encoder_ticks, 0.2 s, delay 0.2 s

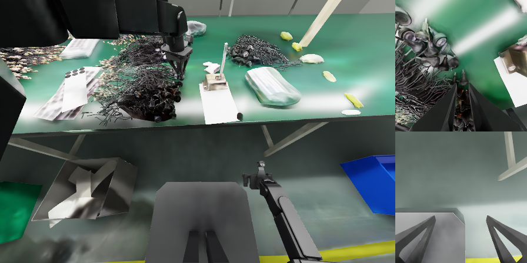R joints 28 10 -5 -93 -10 4 36, 317 -282 -317, 49 0 -87, 0 -100 0, 99. L joints 97 -16 -114 61 111 13 -73, 695 106 60, 1 0 -100, -47 -88 0, 23. Torso joints 160. Base. Camera 217 26 351, 50 0 -86, 0 -100 0
2366,2162,1992,990,1930,2098,2463,99,3151,1870,749,2746,3307,2199,1214,23,160,0,0,2048

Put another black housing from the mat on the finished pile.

2366,2162,1992,990,1930,2098,2463,99,3148,1873,747,2745,3307,2198,1215,22,160,0,0,2048
